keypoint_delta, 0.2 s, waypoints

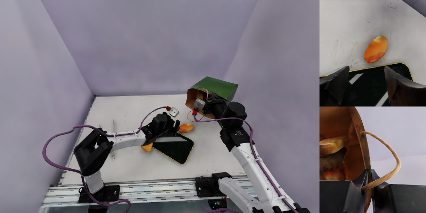R 270 450 463, -24 4 97, 16 -98 8, 8. L 92 671 427, 66 36 66, 73 -11 -67, 65. Camera 819, 0 76 65, 100 0 0

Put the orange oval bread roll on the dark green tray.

R499482501502505499499520500 L505514524511523449524516482
